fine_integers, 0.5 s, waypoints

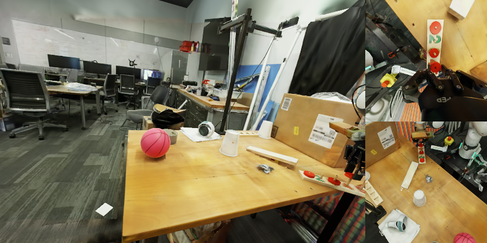R 351 -239 67, 0 0 -100, 81 -59 0, 36. Camera 91 535 330, 91 -30 -29, -28 -95 13
35116,-23921,6733,-28009,-14210,-41,3577

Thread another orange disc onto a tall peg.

34963,-23807,6450,-28159,-14123,-112,5
